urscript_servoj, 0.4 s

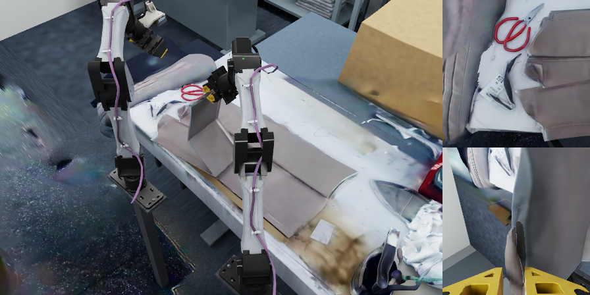R joints 46 134 150 -77 -35 53, 292 196 253, -15 69 -71, -2 -72 -70, 9. L joints 44 94 114 -88 21 40, 279 441 313, 50 -1 -87, 1 -100 1, 93. Camera -370 -481 1083, 48 45 -75, 68 -73 0
servoj([0.8086, 2.3374, 2.6149, -1.3362, -0.6186, 0.9323]) # right
rq_move(231) # right
servoj([0.7703, 1.6401, 1.9950, -1.5367, 0.3598, 0.6921]) # left
rq_move(0) # left

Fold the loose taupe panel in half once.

servoj([0.8777, 2.4405, 2.6161, -1.1407, -0.5874, 0.9923]) # right
rq_move(239) # right
